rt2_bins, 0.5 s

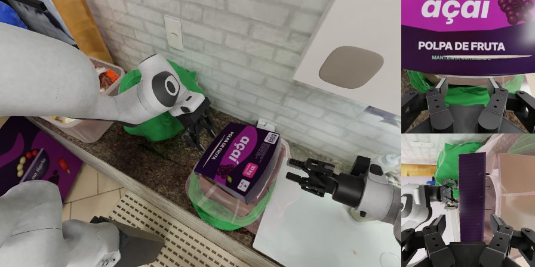R 458 -148 279, 7 93 -35, -3 -35 -94, 66. L 464 127 199, -5 -62 -78, -100 8 0, 59. Camera 158 -13 793, 46 25 -85, 49 -87 1

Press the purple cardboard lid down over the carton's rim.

0 126 103 140 128 128 128 57 127 117 128 128 128 128 76
